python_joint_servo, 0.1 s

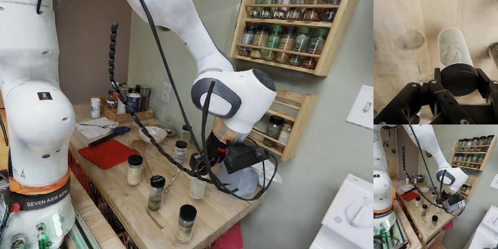R joints -4 -6 -33 -143 22 126 -135, 373 -195 144, 8 36 -93, -99 14 -3, 49. Camera -99 -521 510, 70 62 -36, 70 -69 17
arm.servo_j([-0.068, -0.110, -0.578, -2.491, 0.382, 2.208, -2.352])
arm.gripper.move(0.049)

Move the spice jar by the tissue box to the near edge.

arm.servo_j([-0.119, -0.185, -0.612, -2.575, 0.249, 2.166, -2.442])
arm.gripper.move(0.009)
